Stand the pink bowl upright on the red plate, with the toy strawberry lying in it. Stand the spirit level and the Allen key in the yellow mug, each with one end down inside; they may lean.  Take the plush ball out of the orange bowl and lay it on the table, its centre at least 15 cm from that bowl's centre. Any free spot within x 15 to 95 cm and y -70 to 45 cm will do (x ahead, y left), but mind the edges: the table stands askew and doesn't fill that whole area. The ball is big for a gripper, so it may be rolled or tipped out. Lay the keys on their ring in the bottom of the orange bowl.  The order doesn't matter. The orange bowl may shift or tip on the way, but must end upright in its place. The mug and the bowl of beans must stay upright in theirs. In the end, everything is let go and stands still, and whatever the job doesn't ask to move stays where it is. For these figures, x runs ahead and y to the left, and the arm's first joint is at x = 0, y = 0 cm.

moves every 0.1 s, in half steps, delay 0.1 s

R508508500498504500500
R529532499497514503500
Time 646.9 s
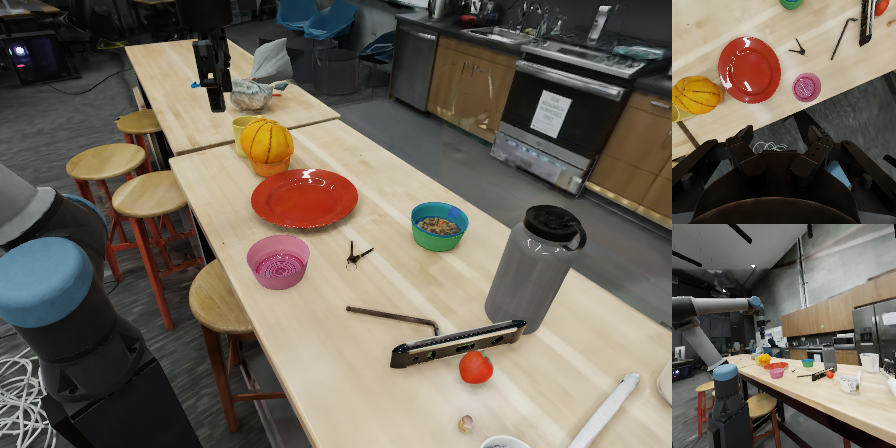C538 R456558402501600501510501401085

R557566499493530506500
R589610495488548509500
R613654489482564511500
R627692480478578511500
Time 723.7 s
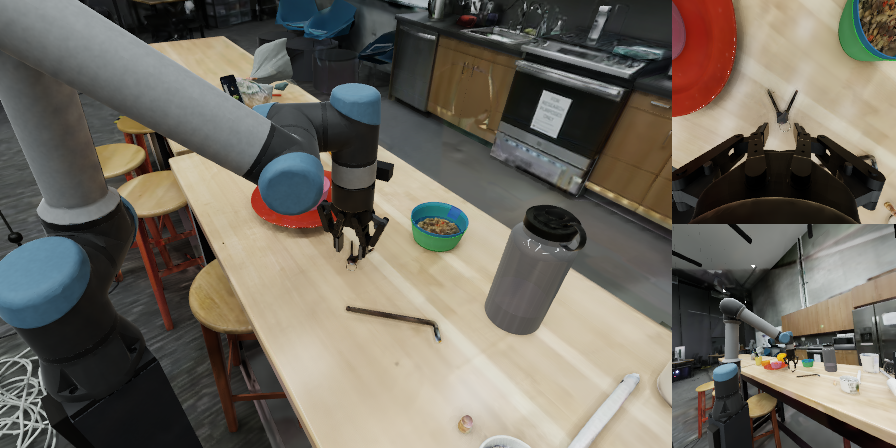C538 R510625386499600499589500455039

hold
hold
hold
hold
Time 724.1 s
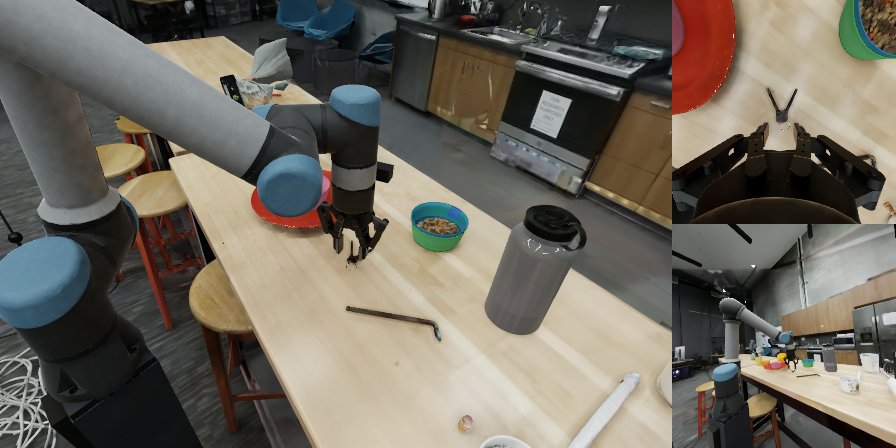C538 R510625385500600499590500456039

hold
R500502500
R500504500
R500506500
R500506500
R500508500
R500510500
R500512500
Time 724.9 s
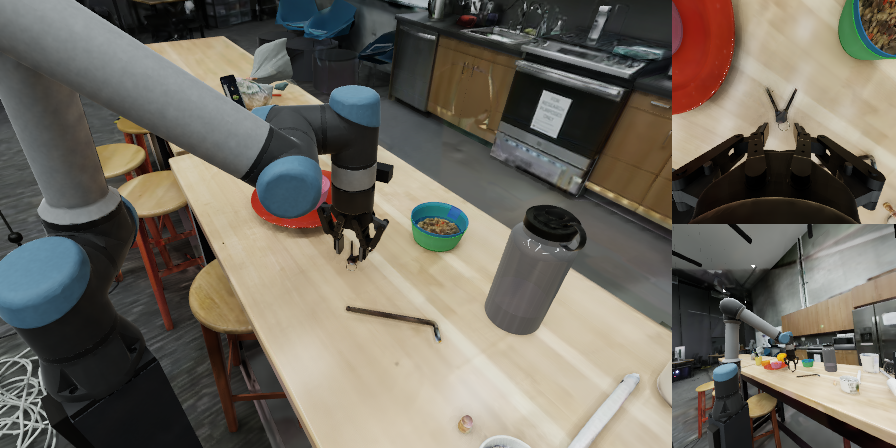C538 R510626385500600500590500456039

R500512500
R500512500
R500512500
R500512500
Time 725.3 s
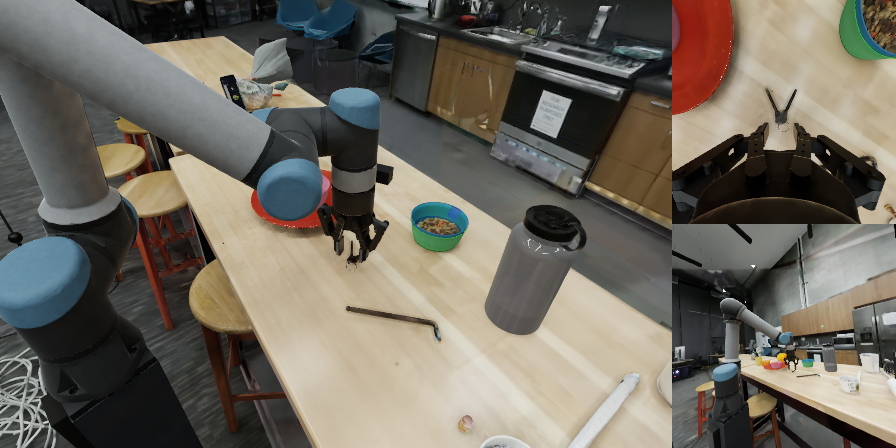C538 R511627385500600500590500456039

R500512500
R500510500
R500510500
R498512500
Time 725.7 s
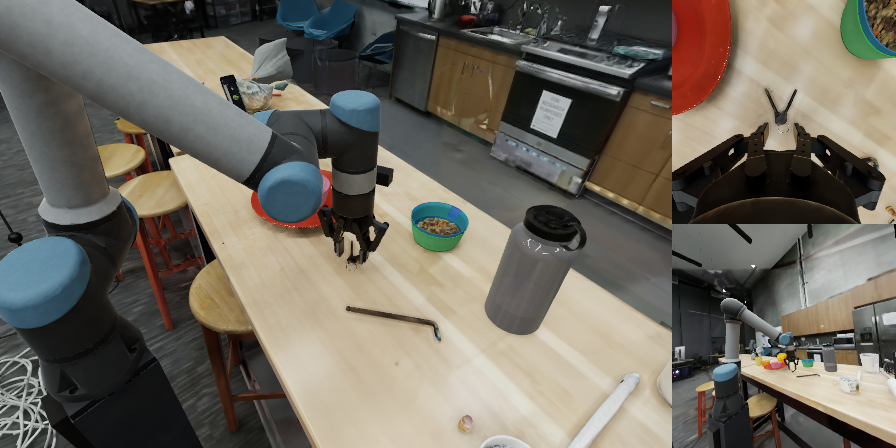C538 R511627385500600500590500456039

R498512500
R498512500
R498512500
R498512500
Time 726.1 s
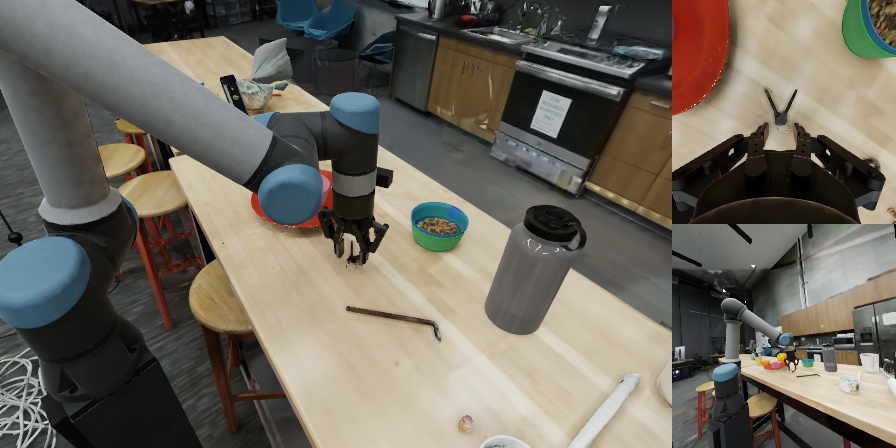C538 R511628385500600500590500456039

R500512500
R500512500
R500512500
R498512500
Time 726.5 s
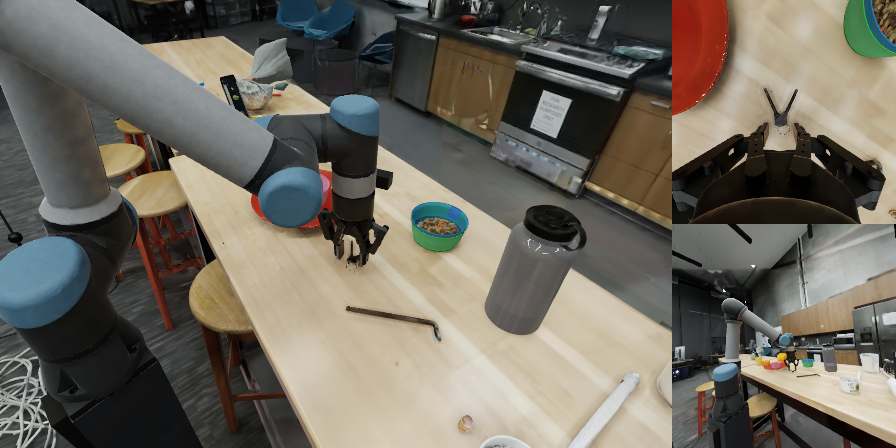C538 R511629385500600500590500456039

R498512500
R498512500
R498512500
R498512500
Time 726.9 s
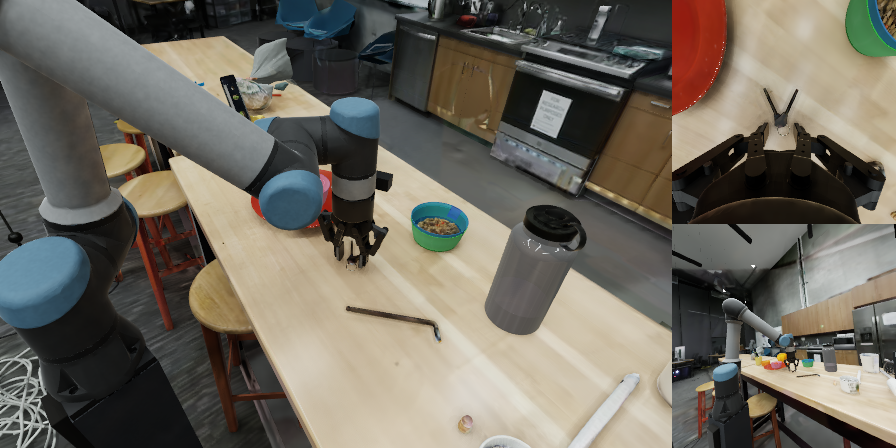C538 R511630385500600500590500456039

R500510500
R500510500
R500510500
R498510500
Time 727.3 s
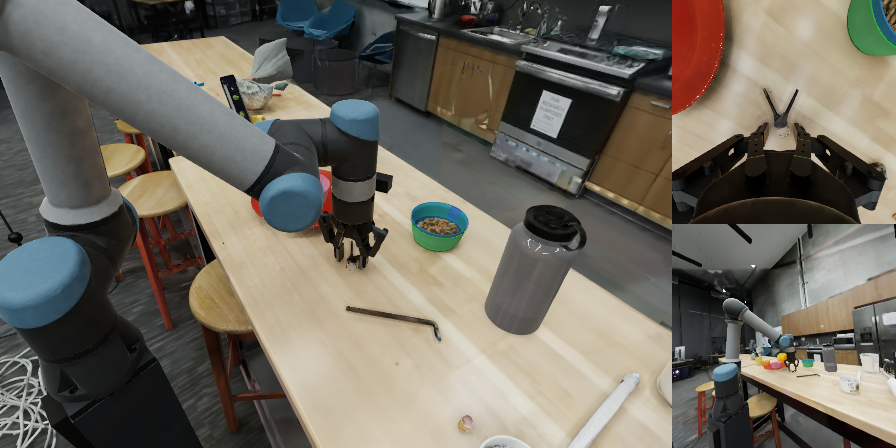C538 R511631385500600500590500456039

R498510500
R498508500
R498508500
R498508500
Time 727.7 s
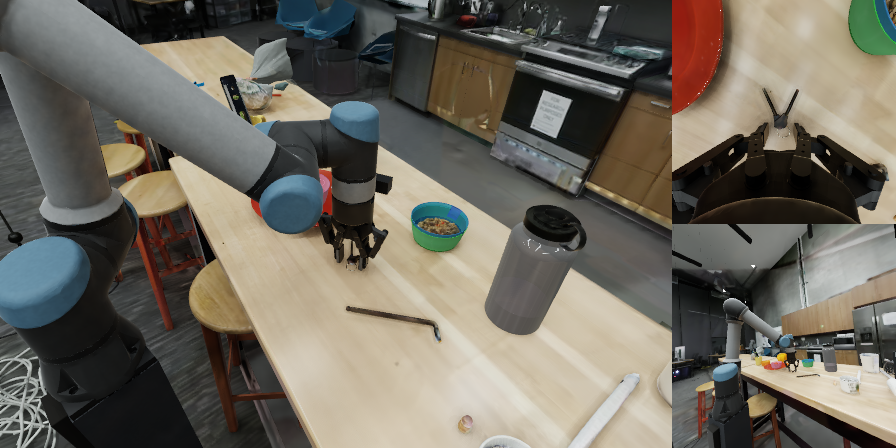C538 R511632385500600500590500456039

R498510500
R500510500
R500500500
hold
R498498500
hold
R500496500
R500494500
R500494500
R500496500
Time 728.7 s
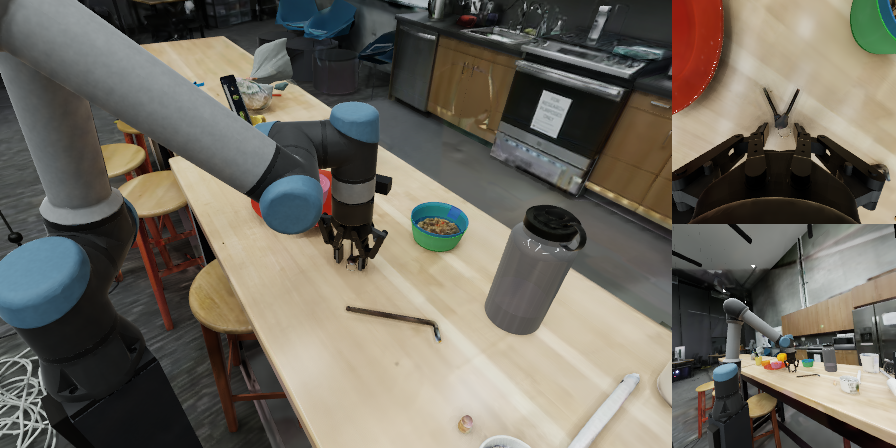C538 R510632385500600499590500456039

R502496500500500498460
R502496500500500498460
R502496500500500498460
hold
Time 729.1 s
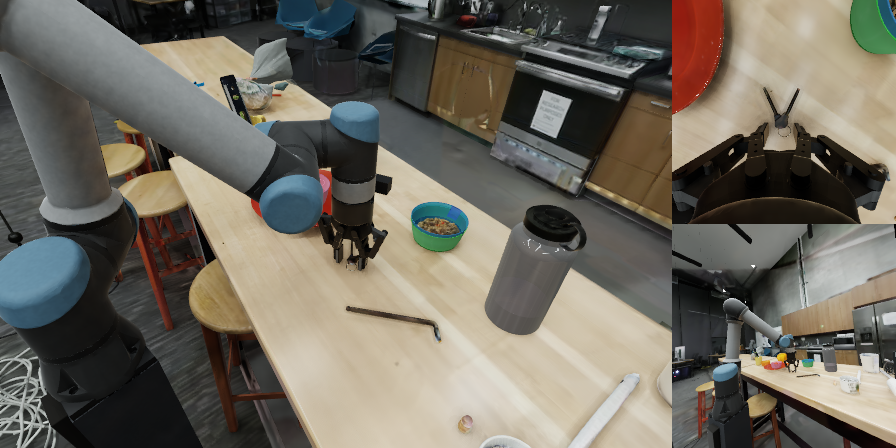C538 R510632385500600499590500456034

R500498502500500500472
R500500502500500500479
R500500502500500500479
R500500502500500500479
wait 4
R496476507
R493450512
R476422539500496500490
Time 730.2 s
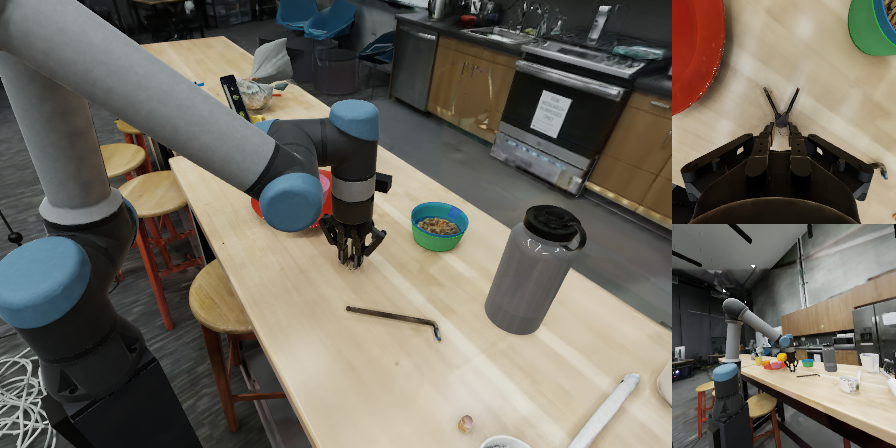C538 R510631385500600499590500456020

R462402565500494500490
R449390586500492500490
R440384601500490500490
R440392599500492500490
